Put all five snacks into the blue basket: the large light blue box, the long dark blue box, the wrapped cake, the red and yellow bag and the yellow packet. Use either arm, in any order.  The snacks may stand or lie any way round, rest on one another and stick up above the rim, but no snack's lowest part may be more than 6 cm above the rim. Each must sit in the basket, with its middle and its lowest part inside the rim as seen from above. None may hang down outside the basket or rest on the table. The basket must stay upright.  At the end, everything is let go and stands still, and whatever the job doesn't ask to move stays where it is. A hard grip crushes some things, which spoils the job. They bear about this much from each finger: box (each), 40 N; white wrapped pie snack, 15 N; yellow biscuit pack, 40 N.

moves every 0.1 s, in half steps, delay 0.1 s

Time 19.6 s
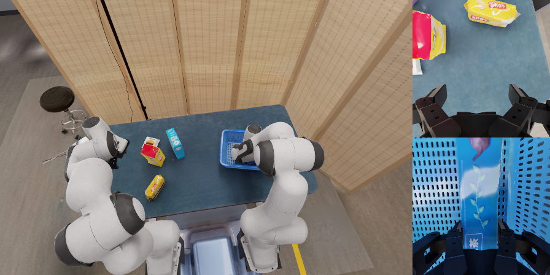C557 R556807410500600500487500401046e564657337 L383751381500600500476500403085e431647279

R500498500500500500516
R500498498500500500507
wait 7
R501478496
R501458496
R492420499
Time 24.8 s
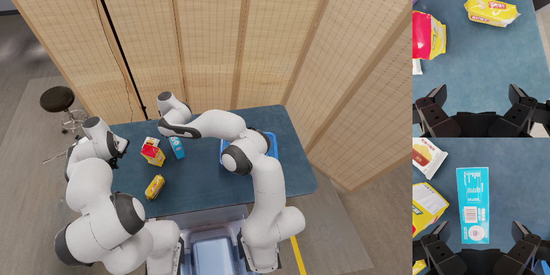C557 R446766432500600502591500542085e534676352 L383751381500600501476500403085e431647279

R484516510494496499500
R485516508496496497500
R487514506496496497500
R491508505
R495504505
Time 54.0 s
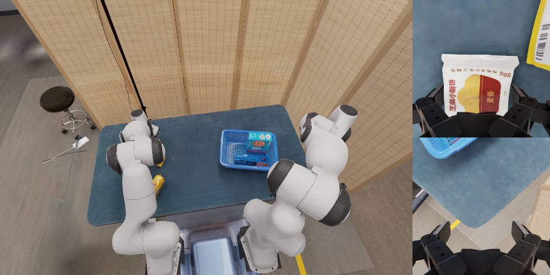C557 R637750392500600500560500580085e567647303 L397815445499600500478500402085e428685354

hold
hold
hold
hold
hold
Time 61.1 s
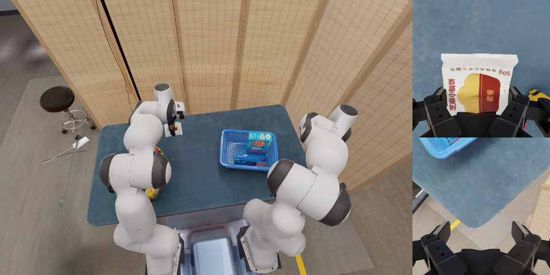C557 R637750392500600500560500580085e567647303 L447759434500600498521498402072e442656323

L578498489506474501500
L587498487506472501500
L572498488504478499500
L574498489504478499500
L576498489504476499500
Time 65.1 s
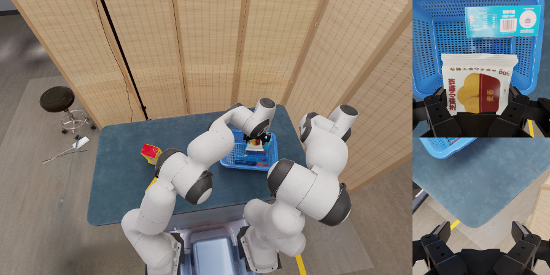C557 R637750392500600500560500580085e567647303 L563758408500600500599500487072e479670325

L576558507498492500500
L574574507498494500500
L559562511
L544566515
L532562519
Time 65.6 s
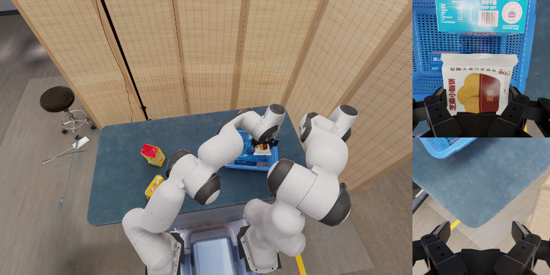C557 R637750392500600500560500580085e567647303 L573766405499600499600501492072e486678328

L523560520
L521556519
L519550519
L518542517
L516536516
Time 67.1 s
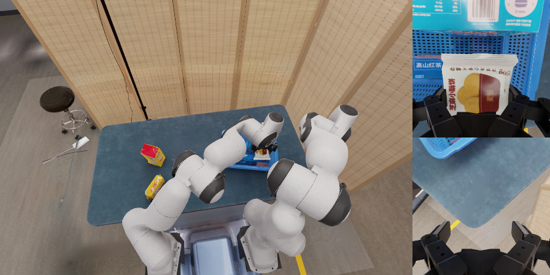C557 R637750392500600500560500580085e567647303 L575781406498600499600502492072e489685331

L510512512
L509510509
L507504507
L507500505
L506496503
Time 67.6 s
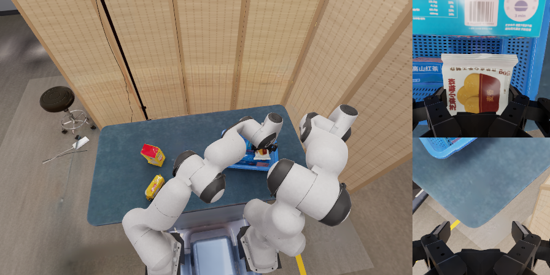C557 R637750392500600500560500580085e567647303 L576783408500600500600500492072e490686331

L504496501
hold
hold
L497500495
L496500497
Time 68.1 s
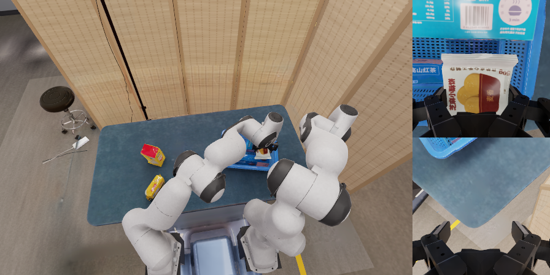C557 R637750392500600500560500580085e567647303 L577782408501600500600499492072e490687332

L496500497
L496500497
L496500497
L496500497
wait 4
L498526500
L498548500
L498554500
L502562502
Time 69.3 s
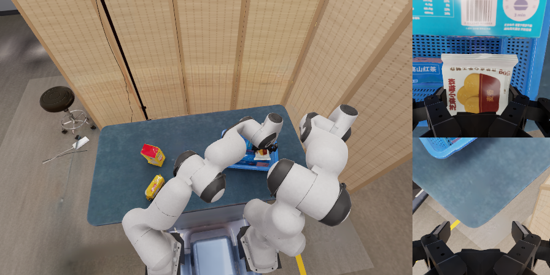C557 R637750392500600500560500580085e567647303 L576786407499600498600501492072e490688332

L503556505
L505550505
L505540505
L505532505
L505526505
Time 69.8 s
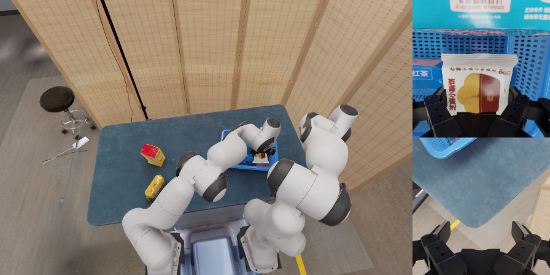C557 R637750392500600500560500580085e567647303 L576795407498600498600502492072e492692334

L505522507
L505522505
L505522505
L505522505
L505516505
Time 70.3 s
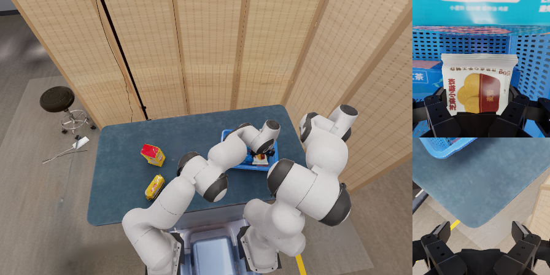C557 R637750392500600500560500580085e567647303 L576798407498600498600501492072e492693334

L505512507
L505506507
L505504507
L505504507
L505504507
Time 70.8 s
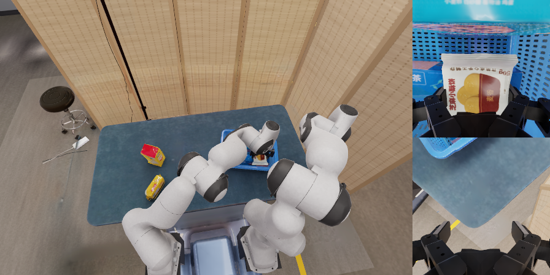C557 R637750392500600500560500580085e567647303 L576800407499600498600501492072e493694334

L503504505
L500504502
L498504500
L496502497
L496500497
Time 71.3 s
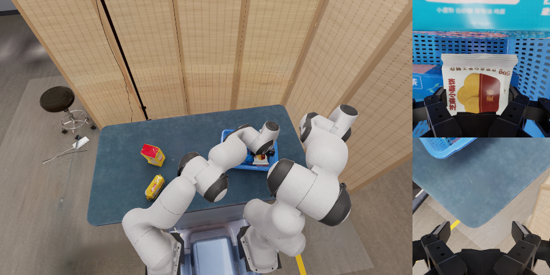C557 R637750392500600500560500580085e567647303 L577800408500600500600500492072e493694334

L496498497
L496498497
L496496497
L498496498
L498496498
L498496498
L498496498
L498496498
L498496498
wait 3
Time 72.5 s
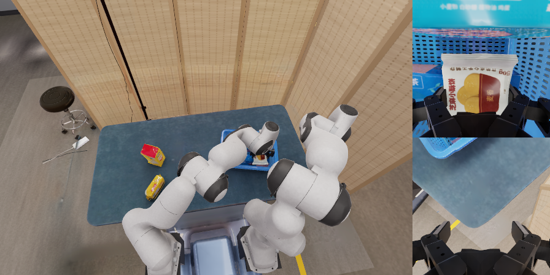C557 R637750392500600500560500580085e567647303 L577800408500600500600500492072e493694334

hold
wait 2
L500500500500500502512
L500500500500500502512
L500500500500500502509
hold
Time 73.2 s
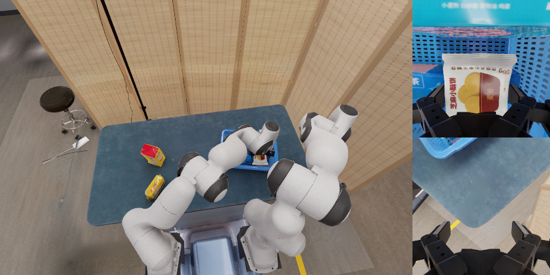C557 R637750392500600500560500580085e567647303 L576800408500600500600500492084e493693334

hold
hold
hold
hold
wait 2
L502478502
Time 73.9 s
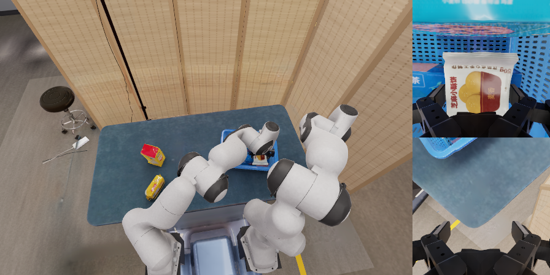C557 R637750392500600500560500580085e567647303 L576800407499600500600501492084e493693334

L502456502
L479426495
L453402487
L426412479500502500500
L404430468498506500500
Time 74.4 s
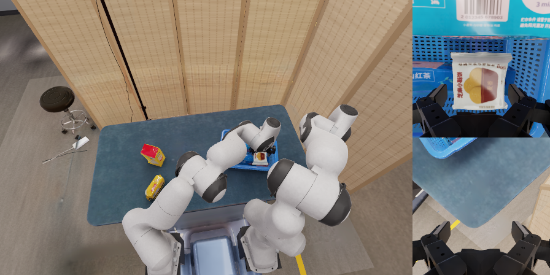C557 R637750392500600500560500580085e567647303 L575790408499600500600501492084e491688332

L389450459498506500500
L405472462498506500500
L407486460498506498500
L407492460501508496500
L401496459501508496500
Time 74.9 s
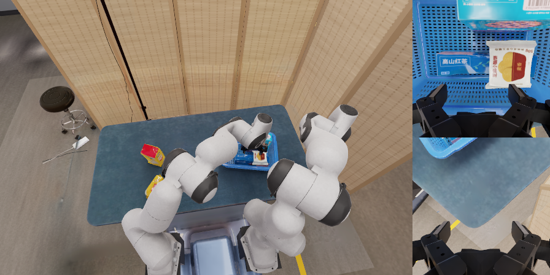C557 R637750392500600500560500580085e567647303 L558781404497600499599503489084e481673327

L414496465503508494500
L412496465503508494500
L409496462503508494500
L401498459503508494500
L416500465503508494500
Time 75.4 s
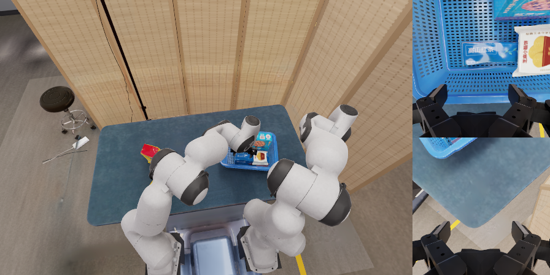C557 R637750392500600500560500580085e567647303 L545780400497600499599503486084e474665323

L414500465503508494500
L410500464503508494500
L405500462503508494500
L418500466503508494500
L416498465503508494500
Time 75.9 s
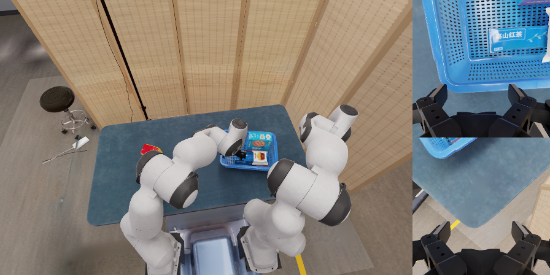C557 R637750392500600500560500580085e567647303 L529780396497600498598503482084e465659318

L414498465505508495500
L406500464505508495500
L420500468505508495500
L416498467505508495500
L414498467505508495500
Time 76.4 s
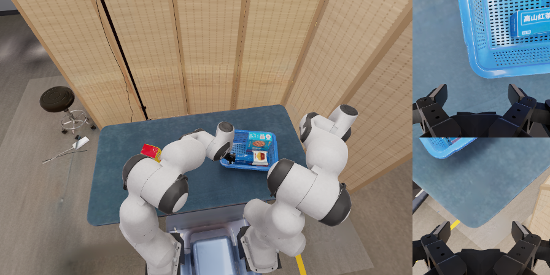C557 R637750392500600500560500580085e567647303 L515780391497600498598503478084e458654312

L406498466505510495500
L420498470505508495500
L418498470505508495500
L414498469507508495500
L406500466507510495500
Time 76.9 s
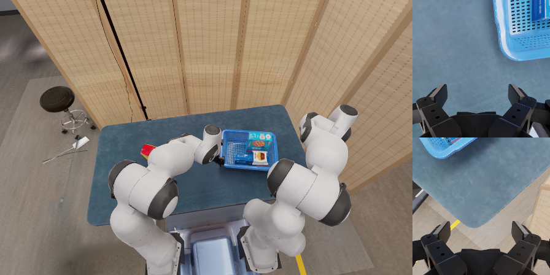C557 R637750392500600500560500580085e567647303 L499780387498600497597502474084e450650306

L420500470507508495500
L418498470507508497500
L414496469507510497500
L406498468507510497500
L419498474507508497500
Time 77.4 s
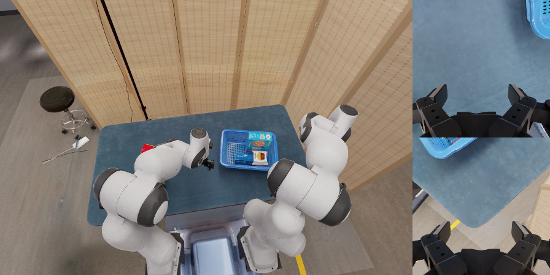C557 R637750392500600500560500580085e567647303 L485780383498600496596501471084e444648300

L417498474508508497500
L415498471508510497500
L408498468508510497500
L421498472508510497500
L417498472508508497500
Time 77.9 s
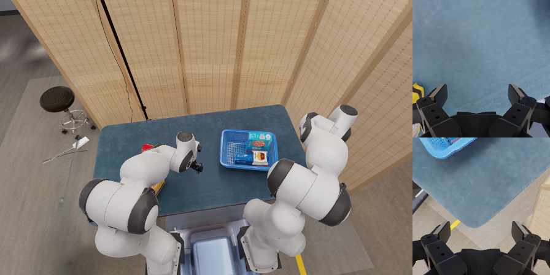C557 R637750392500600500560500580085e567647303 L468781378499600496594500467084e437647293

L415498471508510497500
L407498470508510499500
L423498474508508497500
L421498472508508497500
L419498472508510497500
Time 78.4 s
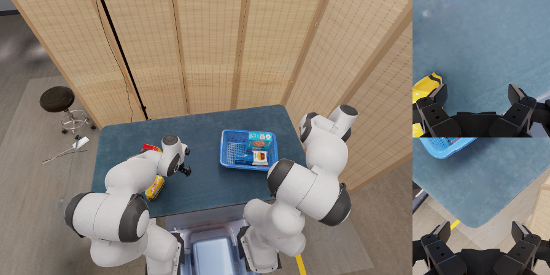C557 R637750392500600500560500580085e567647303 L455780375499600496593500464084e432646286

L410500468508510499500
L425500473508508499500
L423500472506508499500
L422498470506510499500
L412500469506510499500
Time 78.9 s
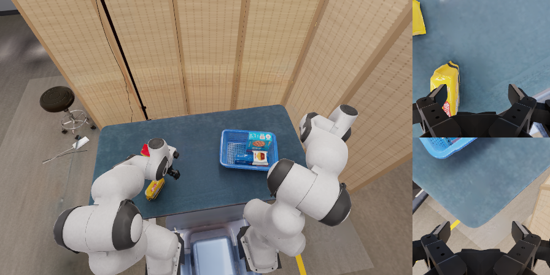C557 R637750392500600500560500580085e567647303 L440780371499600497592500461084e428647280

L425500471506508499500
L429502471506506499500
L439504473506506499500
L445506476506506499500
L453506479506506499500
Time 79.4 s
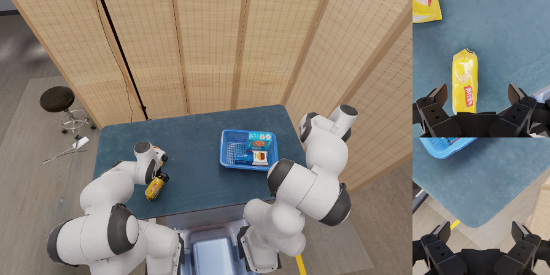C557 R637750392500600500560500580085e567647303 L426781367499600497591500458084e426648275

L460506482506504501500
L475504488506504501500
L483508491506504501500
L487512492506504499500
L487516492506504501500
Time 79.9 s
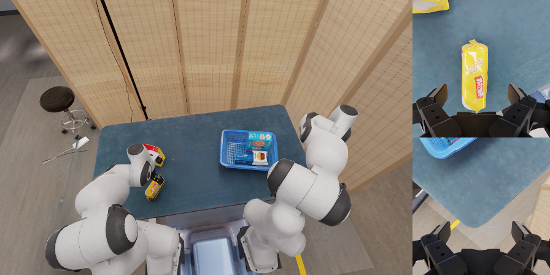C557 R637750392500600500560500580085e567647303 L420782365500600497590499457084e426648273

L485520494506504501500
L485522494506502501500
L484524496506502501500
L486522498506502501500
L490516499506504501500
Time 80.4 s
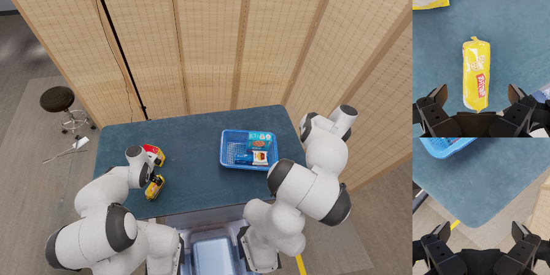C557 R637750392500600500560500580085e567647303 L419784364500600497590499457084e426648274

L492512499506504501500
L494510499506504501500
L494508499506502501500
L494508499506502501500
L496508499
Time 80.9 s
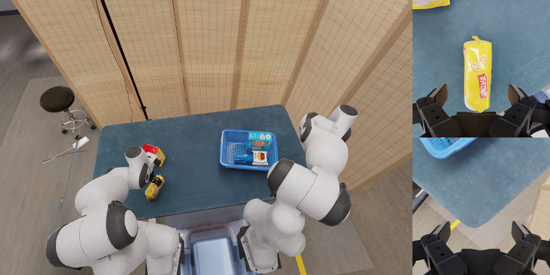C557 R637750392500600500560500580085e567647303 L418785364500600499590499457084e426648275

L496506497
hold
hold
hold
hold
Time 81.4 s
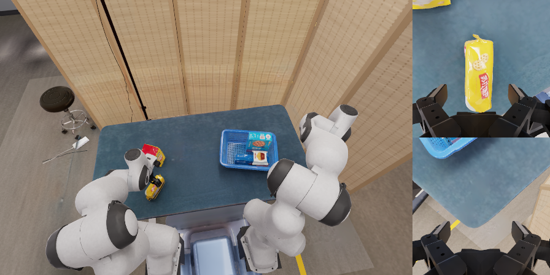C557 R637750392500600500560500580085e567647303 L417786363500600500590500456084e426647276

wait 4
L502524502
L502544502
L502550500
L503556496
L502552498
L504546501
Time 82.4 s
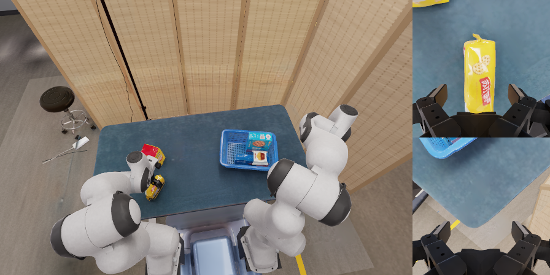C557 R637750392500600500560500580085e567647303 L417791363499600501590501456084e427647282

L504540503
L504534503
L504526503
L504524503
L504522503
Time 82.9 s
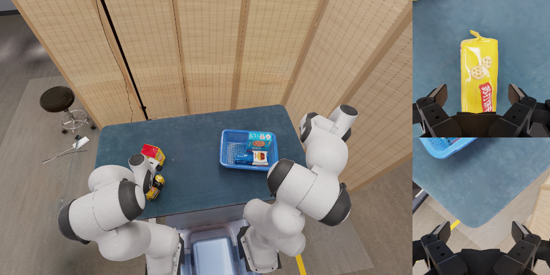C557 R637750392500600500560500580085e567647303 L417798363499600500589501455084e428647292

L503522505
L503520505
L503516505
L503510505
L501506504
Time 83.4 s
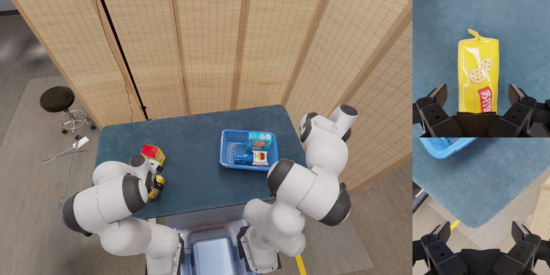C557 R637750392500600500560500580085e567647303 L417801363499600500589501455084e429647296

L501504504
L501502506
L501502506
L501502506
L501502504
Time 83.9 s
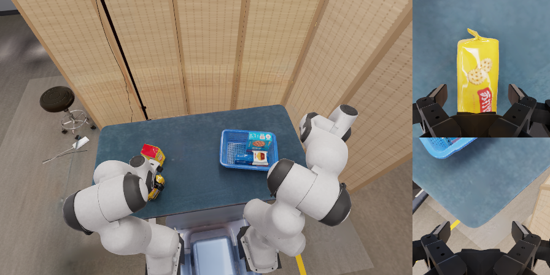C557 R637750392500600500560500580085e567647303 L417801363500600500590500456084e429647297

L499500504
hold
hold
hold
hold
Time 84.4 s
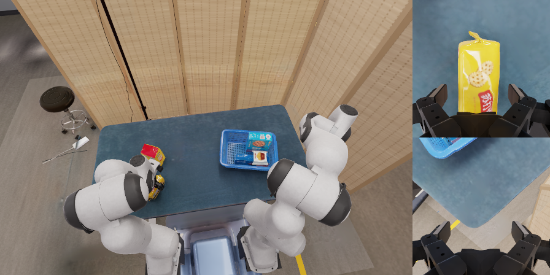C557 R637750392500600500560500580085e567647303 L417801363500600500590500456084e429648298

hold
hold
L500500498500498502460
L500500498500498502460
L500500498500498502460
L500500498500498502460
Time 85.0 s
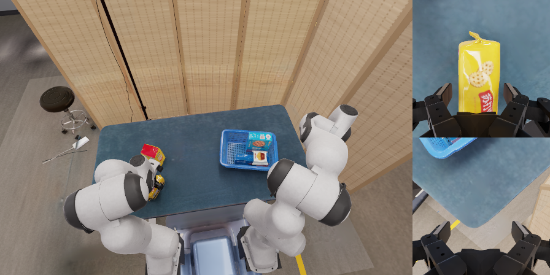C557 R637750392500600500560500580085e567647303 L417801364500600500590500456067e429648298

L500500498500498502460
L500500498500500502460
L500500498500500500460
L500500498500500500460
L500500498500500500460
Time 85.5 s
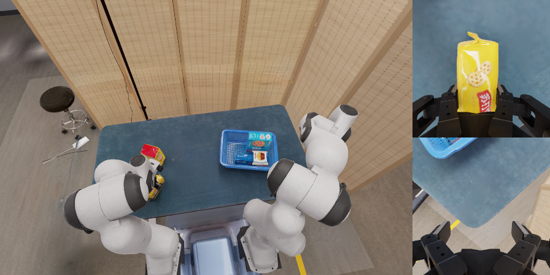C557 R637750392500600500560500580085e567647303 L417801364499600500590501456043e429648298

L500500498500500500460
hold
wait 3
L502488498
L502474498
L516444502
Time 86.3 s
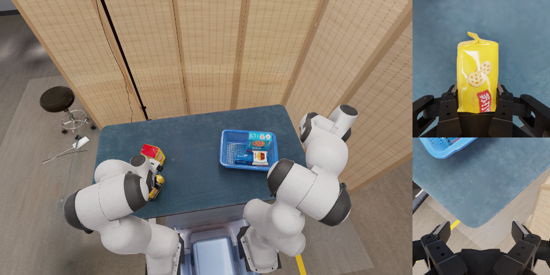C557 R637750392500600500560500580085e567647303 L417801364499600500590501456042e429647296

L531416509500502498490
L563394525502512498490
L590380536505520497490
L600394537505526497490
L604414534503526496490
